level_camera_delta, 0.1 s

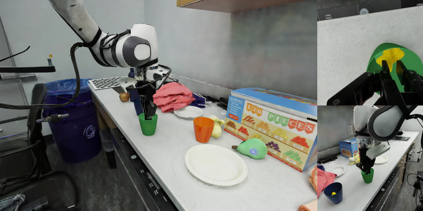R -47 294 589, 0 100 0, -38 0 93, 19. Camera 357, -1 37 93, 100 1 0

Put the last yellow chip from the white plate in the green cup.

R500496500500500500506
